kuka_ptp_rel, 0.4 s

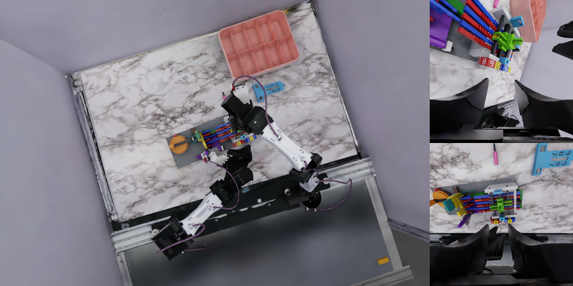R joints 33 116 123 -83 8 34, 341 -86 210, 28 3 -96, -3 -100 -4, 43. L joints -67 92 53 -2 -35 -98, 233 -70 129, 77 -34 -54, 32 -52 79, 57. Camera 228 49 1462, 5 -1 -100, -29 -96 0

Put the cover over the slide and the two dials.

R: PTP_REL {A1 -9.10, A2 7.33, A3 3.55, A4 0.11, A5 -0.52, A6 21.37}
R: GRIP(59.9)
L: GRIP(57.0)
